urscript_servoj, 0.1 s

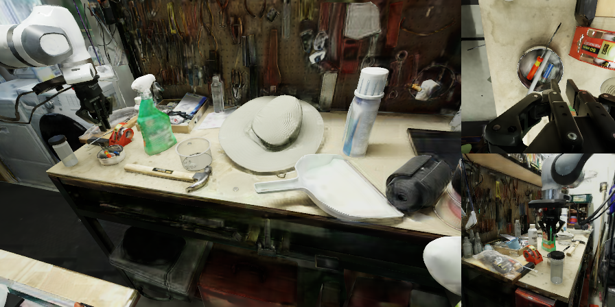R joints 7 -3 -7 -133 -2 131 92, 502 -4 119, 0 0 -100, 100 -2 0, 17. Camera -21 -633 450, 77 27 -57, 28 -96 -8
servoj([0.1173, -0.0588, -0.1233, -2.3273, -0.0364, 2.2873, 1.6040])
rq_move(206)

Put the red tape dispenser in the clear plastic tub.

servoj([0.1225, -0.0366, -0.1191, -2.3016, -0.0336, 2.2847, 1.4985])
rq_move(91)
